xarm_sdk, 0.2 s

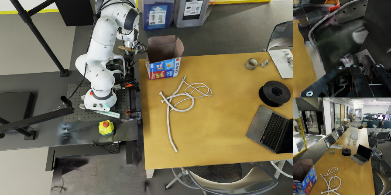R 133 272 106, -22 -67 -71, -94 35 -4, 17. Camera 259 -599 1319, 2 45 -89, 100 -4 -1
arm.set_servo_cartesian([133.2, 271.6, 106.5, -176.6, -44.9, -112.6])
arm.set_gripper_position(166)

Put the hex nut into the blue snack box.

arm.set_servo_cartesian([144.8, 304.4, 160.9, -176.4, -44.2, -113.9])
arm.set_gripper_position(0)
